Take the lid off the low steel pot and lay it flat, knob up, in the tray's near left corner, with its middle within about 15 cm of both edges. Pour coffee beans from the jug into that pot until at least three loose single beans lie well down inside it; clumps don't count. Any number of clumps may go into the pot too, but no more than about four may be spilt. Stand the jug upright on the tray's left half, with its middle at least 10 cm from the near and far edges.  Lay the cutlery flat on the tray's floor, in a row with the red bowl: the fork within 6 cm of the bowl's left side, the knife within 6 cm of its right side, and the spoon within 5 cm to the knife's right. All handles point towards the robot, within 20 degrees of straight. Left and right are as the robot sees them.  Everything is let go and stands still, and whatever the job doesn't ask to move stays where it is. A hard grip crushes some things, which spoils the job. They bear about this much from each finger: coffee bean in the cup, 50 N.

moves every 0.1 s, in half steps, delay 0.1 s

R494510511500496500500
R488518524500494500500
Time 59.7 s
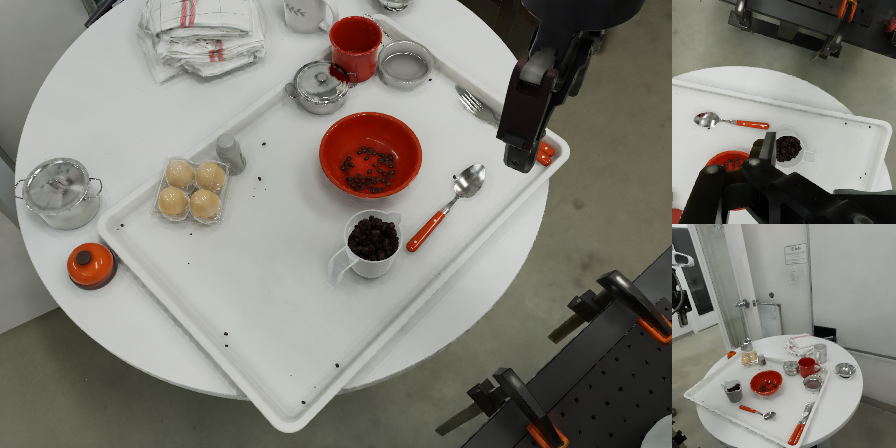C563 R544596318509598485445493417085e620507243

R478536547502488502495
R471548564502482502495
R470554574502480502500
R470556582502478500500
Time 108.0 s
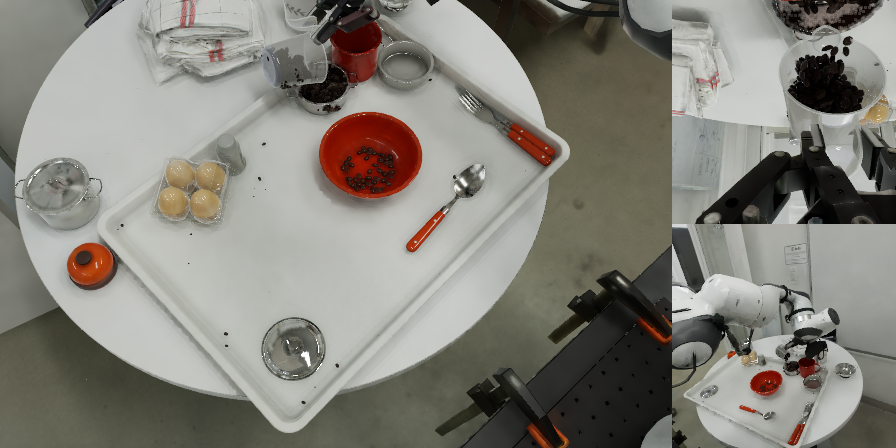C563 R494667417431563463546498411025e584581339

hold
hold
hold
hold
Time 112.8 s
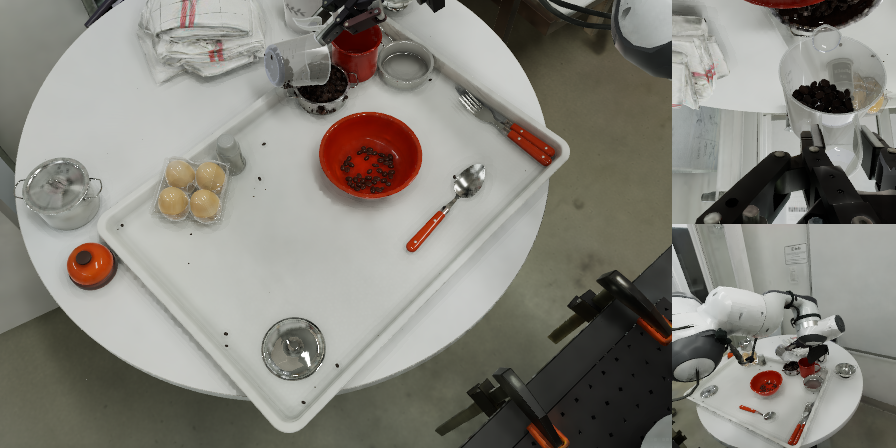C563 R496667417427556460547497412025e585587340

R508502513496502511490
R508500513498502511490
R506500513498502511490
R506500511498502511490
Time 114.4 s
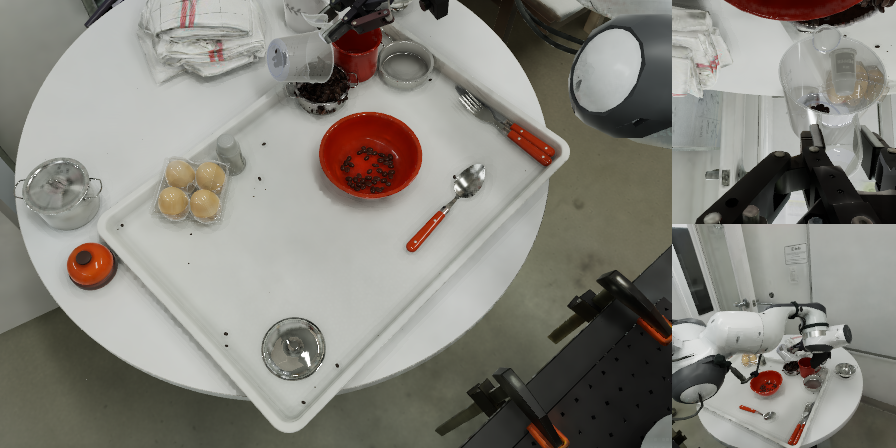C563 R498668419422547458547499412025e582603337

hold
R501496504
R501498504
hold
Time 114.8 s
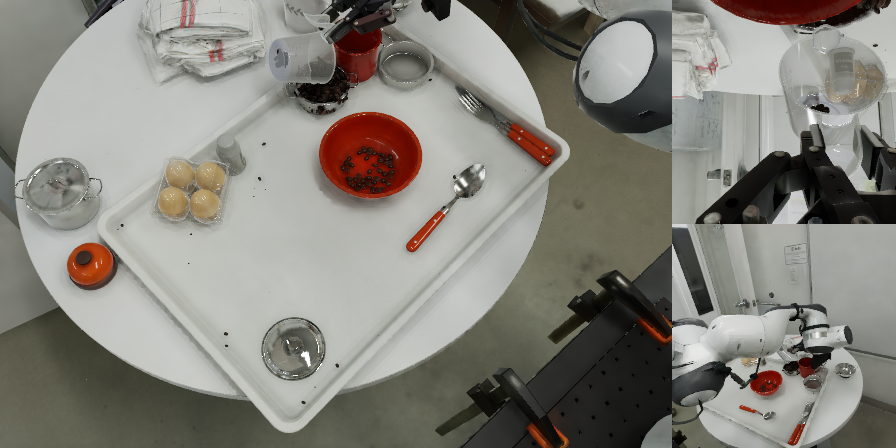C563 R499667419422547458546497411025e583604337

R495500497
R497500494e501488504
R499498494e500490502
R499494496
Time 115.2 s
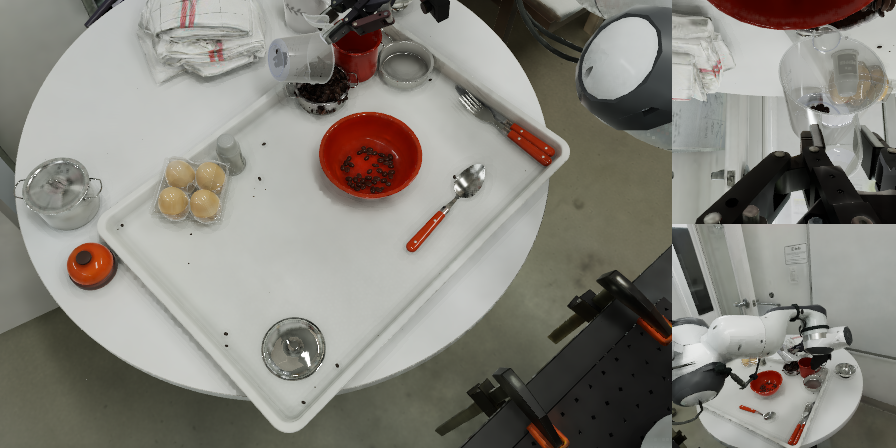C563 R498669420422547459545497411025e583604337

R499490496
R499490494
R499492494
R499496496
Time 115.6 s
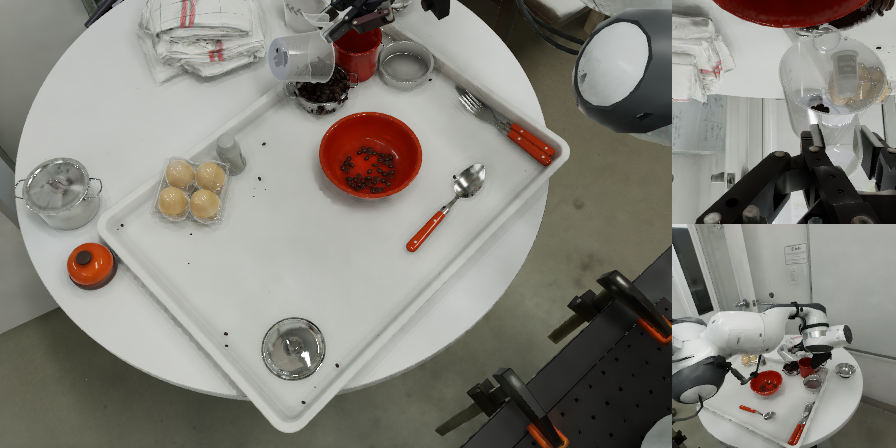C563 R498668420422548459545497411025e583602337

hold
hold
hold
Re502502500
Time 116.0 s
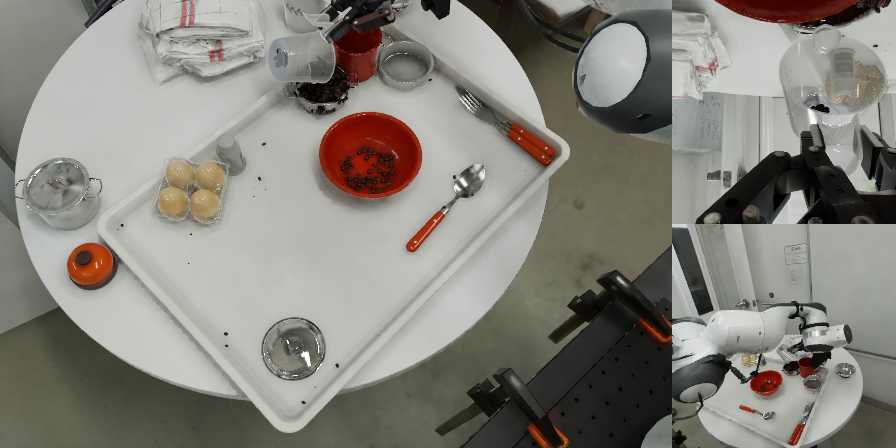C563 R498667419423547458546497411025e583602337

Re502502500
R501504504
R503508508
R504510510
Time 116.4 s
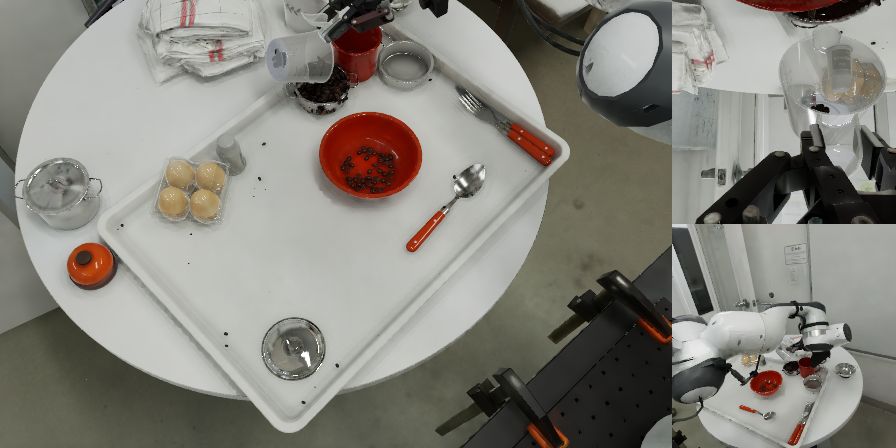C563 R498666418423547457548498412025e583602337

R501508508
R499504504
R496498503
R498496502
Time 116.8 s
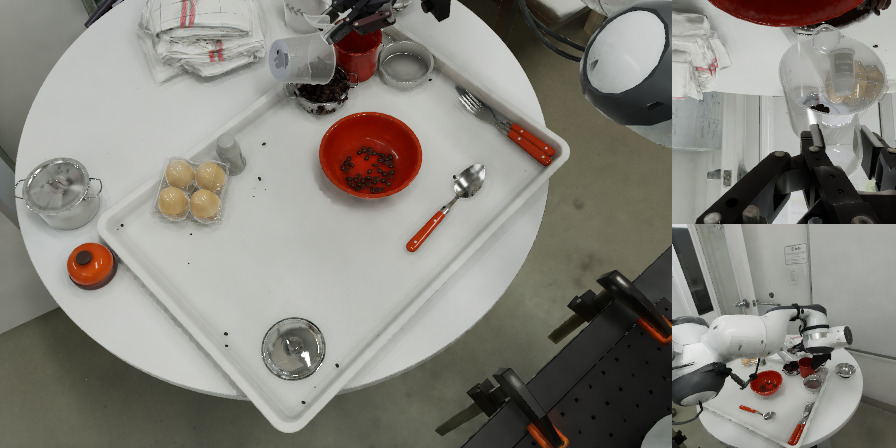C563 R499668419422547458546497411025e583603337

hold
hold
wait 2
R497496494503498495490
R493492493506498489490
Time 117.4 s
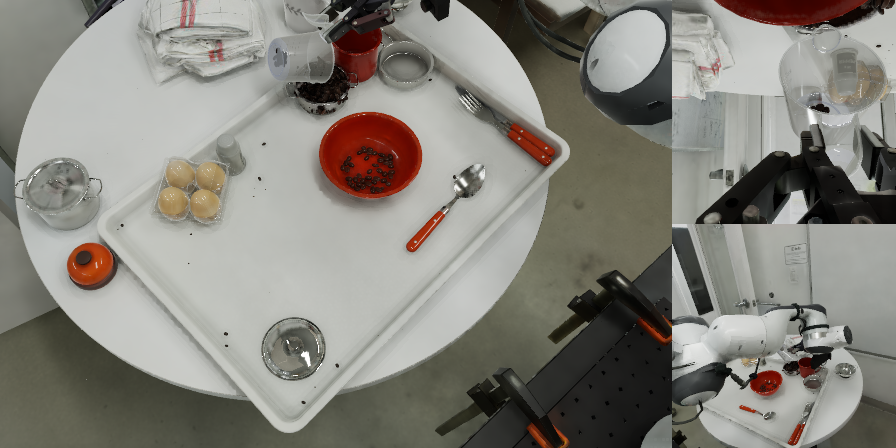C563 R498668420422547459546498411025e583603337

R481486483512498478490
R477478474516494465490
R475476462521492456490
R478478455521492448490
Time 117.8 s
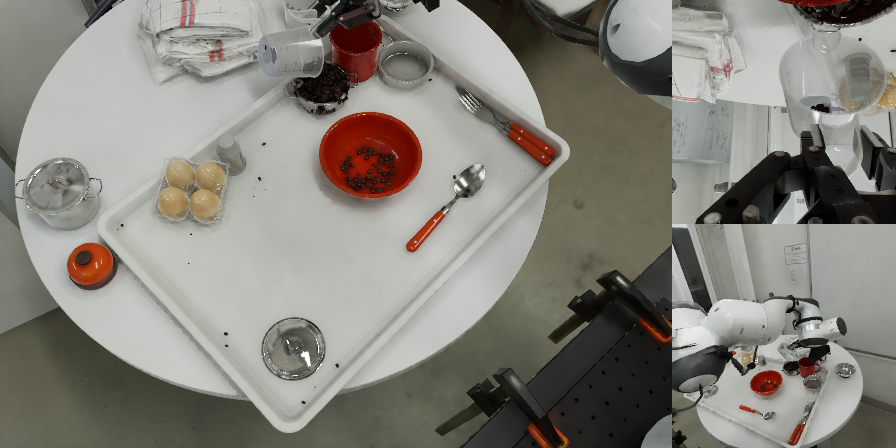C563 R493666421425556463544500410025e584591339

R481486451523492445490
R483494450525490445490
R485500452525490445490
R486502456527492447490
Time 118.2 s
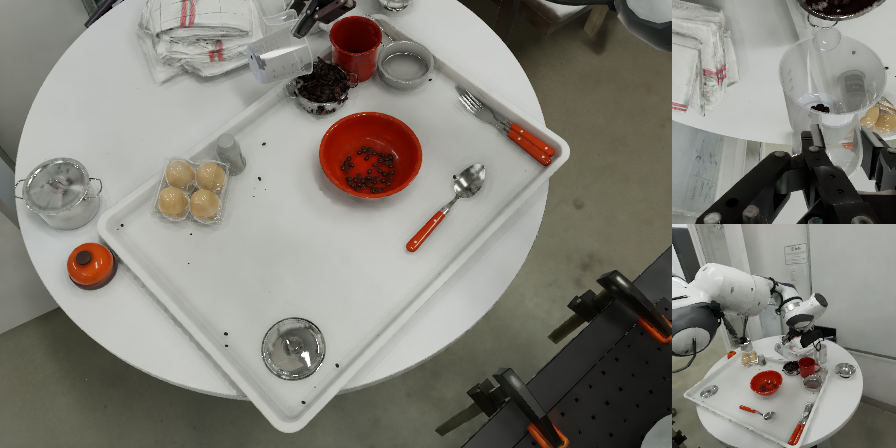C563 R486663416443576469548500412025e578574337

R487502460527492447490
R485500462529492448490
R489496461529492448490
R493494461530492450490
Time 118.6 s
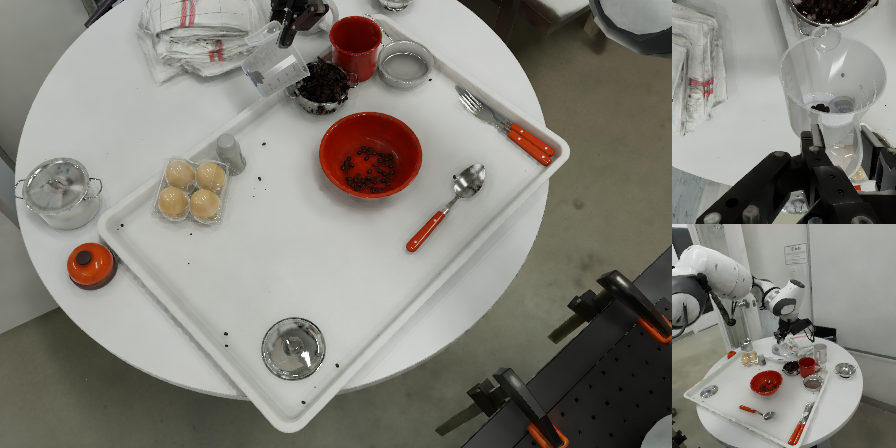C563 R481663410466591478552500415025e569565331

R503492459530494452490
R513492457530496452490
R529490454532498452490
R538490451532500452490
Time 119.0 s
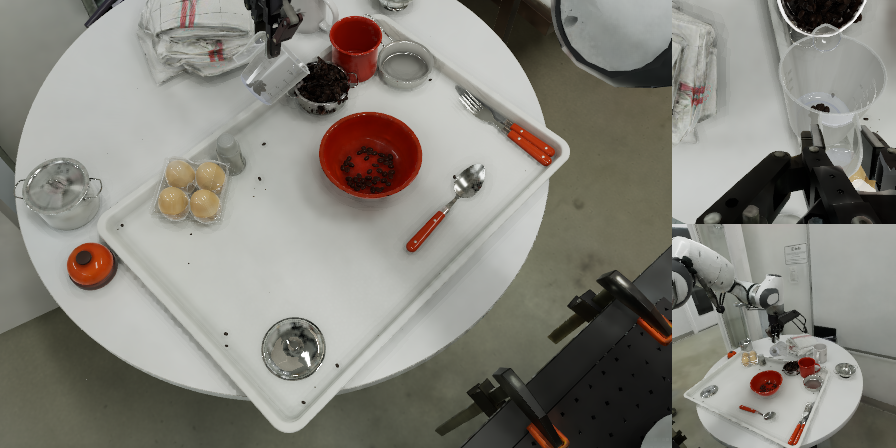C563 R478662405489599492556500417025e559559324

R543488446532502454490
R546486439532502454490
R540488428531502454490
R536488417531502454490
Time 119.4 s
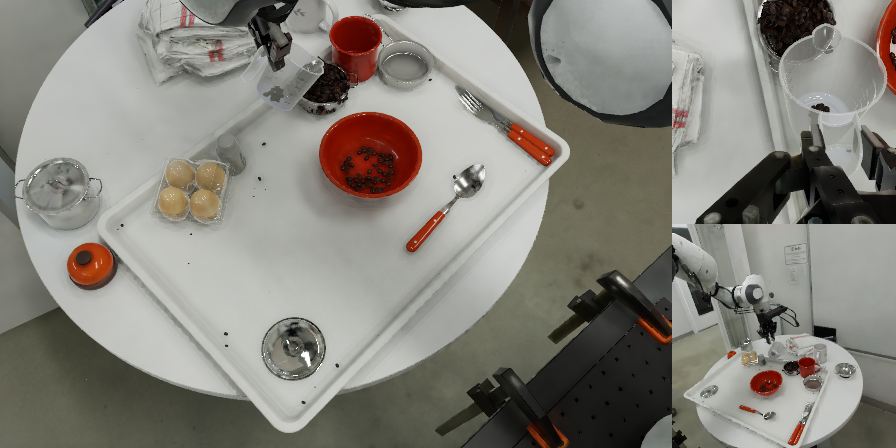C563 R481661398513599509556500417025e552552314

R524492404527504459490
R515494400524504463490
R510496405519504468490
R505496410516504473490
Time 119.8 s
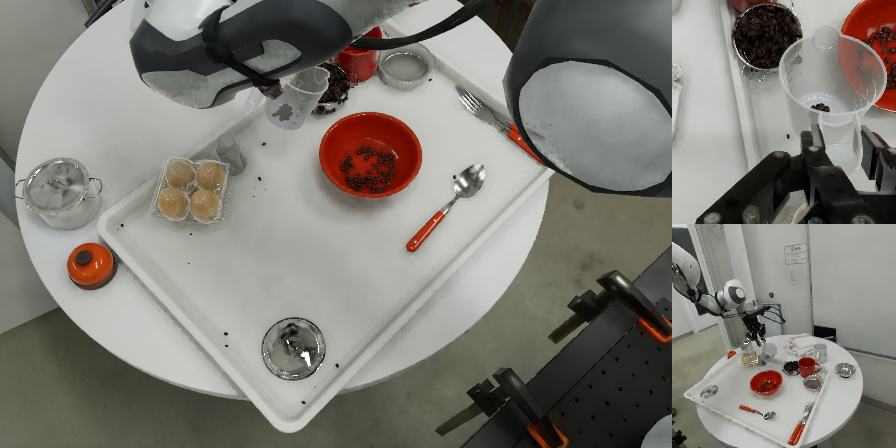C563 R480661385531592523557501418025e545548304

R501498413514504475490
R497498411514504477490
R500498433511502482490
R496500434511502484490
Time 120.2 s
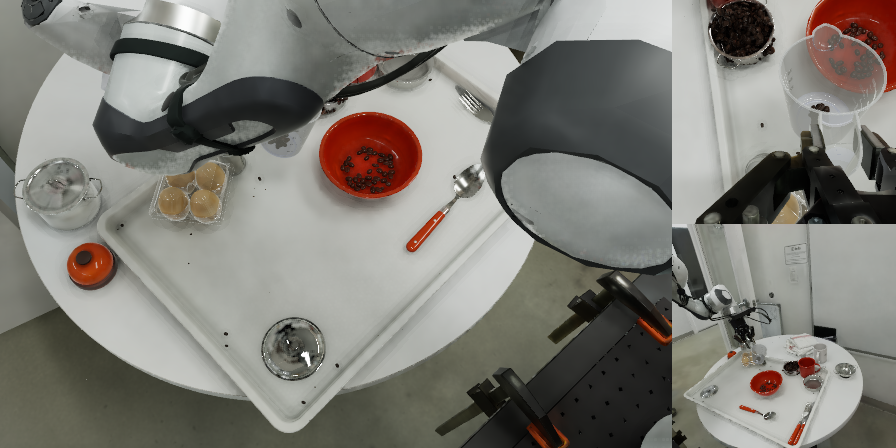C563 R478661373540587528556501417025e541547297

R494504432511502482490
R490506422511504480490
R493508436509502482490
R484510434511502482490
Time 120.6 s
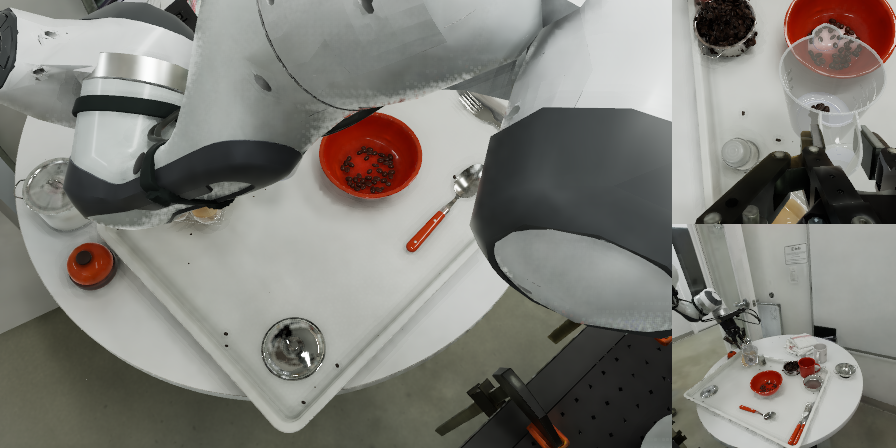C563 R475661360546582533557501418025e537547290

R480512434513502481490
R475512427515504479490
R478512445511502484490
R474518442511502484490
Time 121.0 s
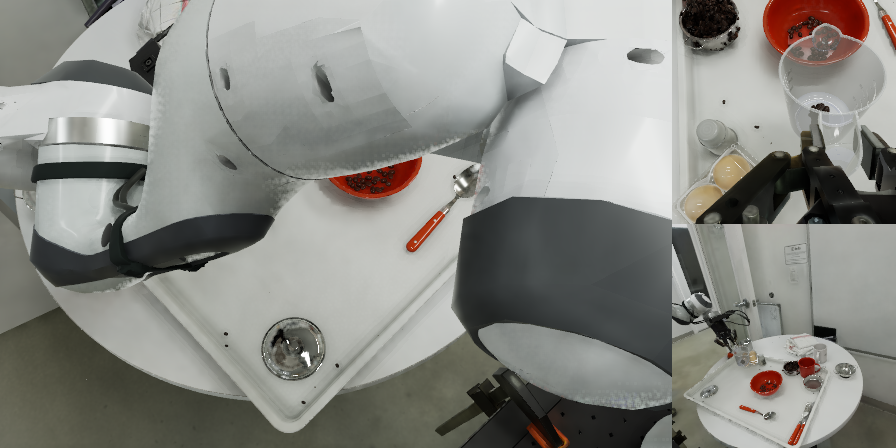C563 R472662348552577537557501418025e533550284

R473522440511502482490
R472526434513504481490
R469542430513502481490
R469558430513502481490
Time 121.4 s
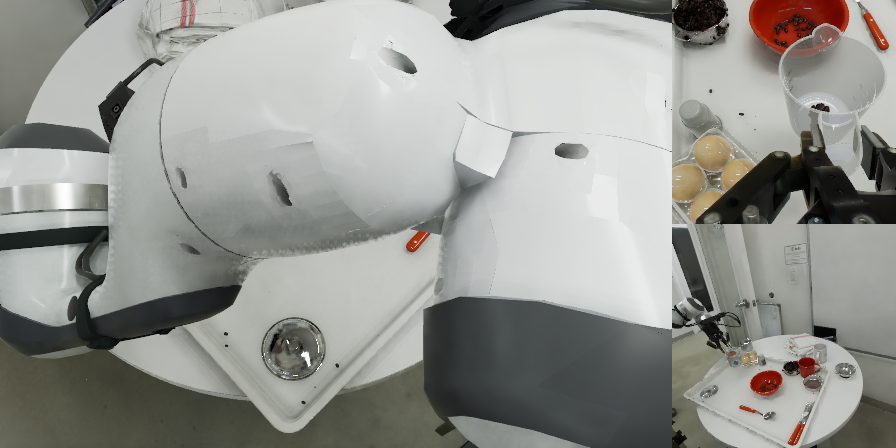C563 R468664338557572540557501418025e529556279

R477556449509502484490
R482564465508502488490
R486568480505504491490
R490552492503504493490
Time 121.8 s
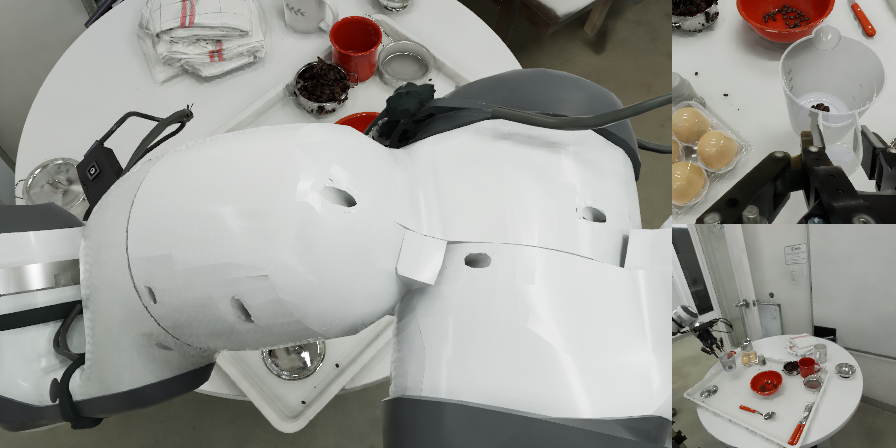C563 R465672329560566544558502418025e525566275

R493550495503504493490
R495548495501504496490
R497538494
R499538494
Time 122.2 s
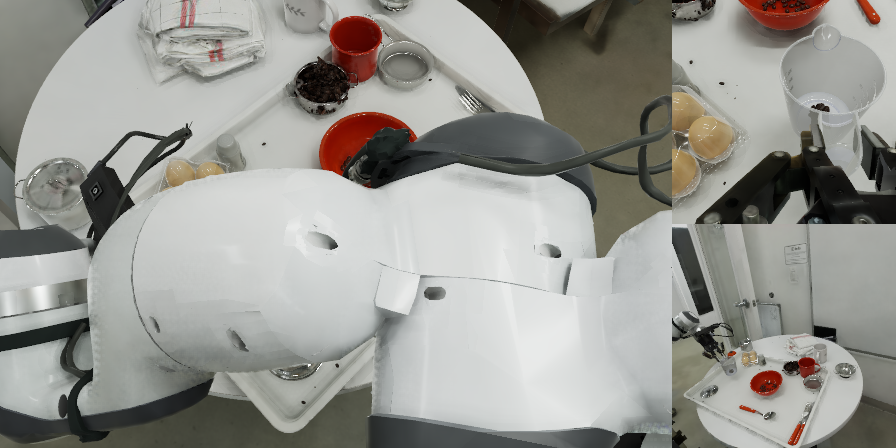C563 R464678329561565545557502418025e523574274

R501536494
R501530496
R501530496
R501528496
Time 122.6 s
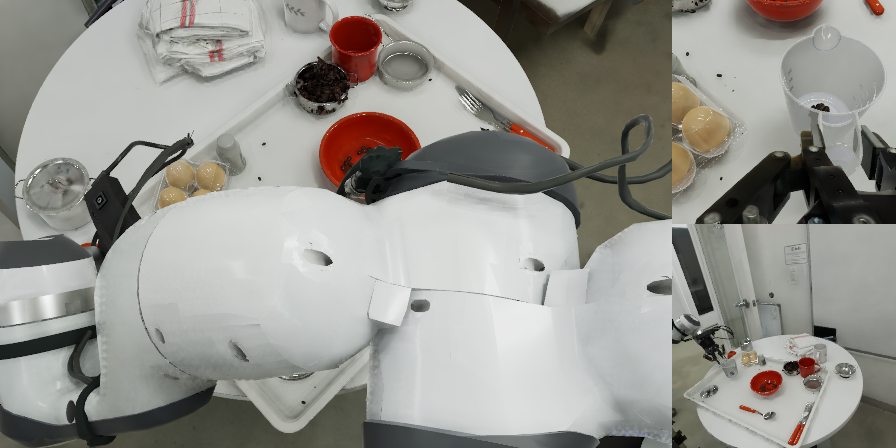C563 R464683329561565545558502418025e522578274

R503526495
R503526495
R503526495
R503522495
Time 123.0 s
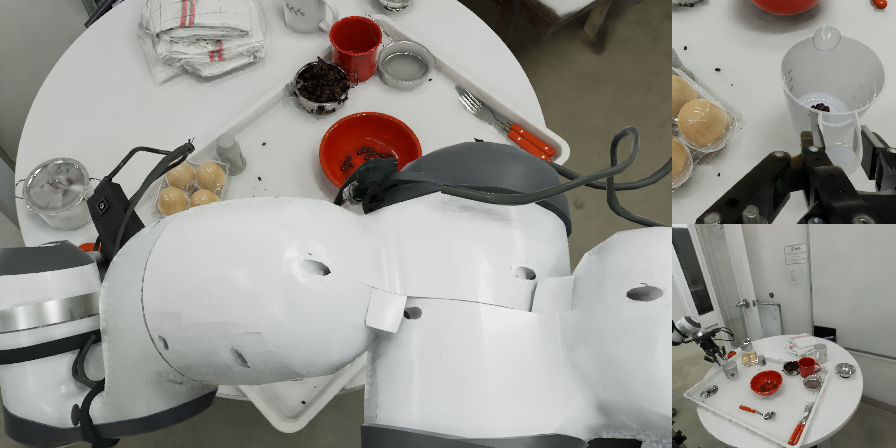C563 R464685329561565545558502418025e522581274

R505520495
R506516497
R506514497499506496490
R506510497499506496490
